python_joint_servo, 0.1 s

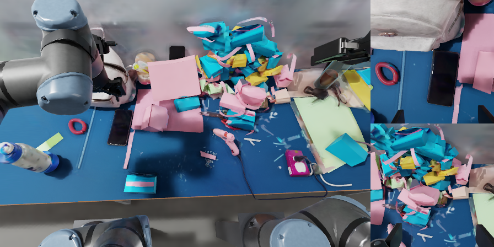R joints -71 -53 -111 -78 81 16, 372 -340 426, 49 0 -87, 0 -100 0, 87. L joints -82 -76 -119 -69 96 4, 415 235 224, 10 12 -99, 8 -99 -11, 88. Camera 69 5 743, 44 -4 -90, -4 -100 3
right.servo_j([-1.242, -0.923, -1.938, -1.361, 1.412, 0.277])
right.gripper.move(0.087)
left.servo_j([-1.427, -1.319, -2.074, -1.205, 1.679, 0.068])
left.gripper.move(0.088)

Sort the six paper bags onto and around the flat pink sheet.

right.gripper.move(0.088)
left.servo_j([-1.155, -1.050, -2.135, -1.286, 1.513, 0.251])
